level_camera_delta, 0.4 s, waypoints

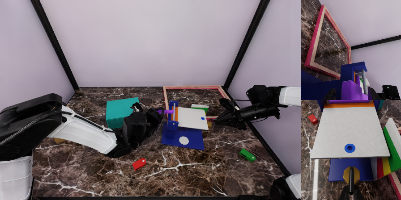R 292 443 372, -80 58 15, 20 1 98, 6. L 41 424 408, 55 12 83, 28 -96 -5, 42. Camera 581, -1 65 76, 100 1 0

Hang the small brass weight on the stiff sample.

R493485500503497506494 L500500500500500500501
